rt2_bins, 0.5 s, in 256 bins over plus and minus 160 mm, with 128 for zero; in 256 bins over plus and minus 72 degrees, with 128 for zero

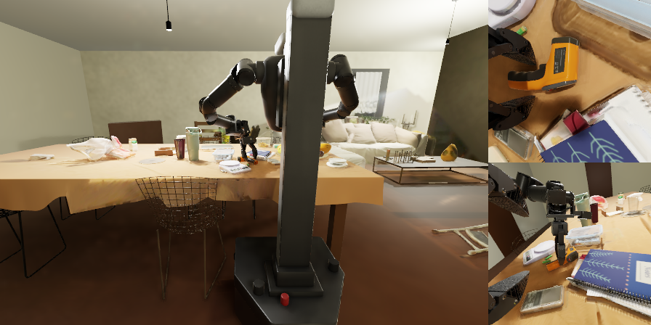R 393 -1 198, -21 87 -45, -12 -48 -87, 92. L 339 184 21, -20 -24 -95, 49 -87 12, 56. Camera -1075 246 355, 97 -1 -24, -1 -100 0

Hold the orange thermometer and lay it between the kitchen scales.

0 128 128 128 128 128 128 0 128 128 128 128 128 128 255
